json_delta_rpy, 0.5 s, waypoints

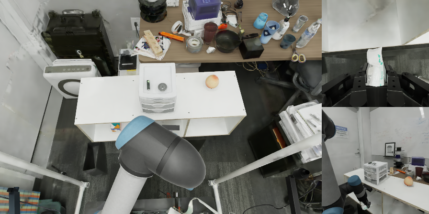R 520 -131 164, 32 0 -95, -4 -100 -2, 27. Camera 158 -86 1303, 45 0 -89, -1 -100 0

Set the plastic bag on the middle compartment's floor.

{"arm": {"position": {"x": 0.1, "y": 40.9, "z": -83.8}, "rotation": {"roll": -0.9, "pitch": 4.7, "yaw": 9.0}, "grip": 0.00}}
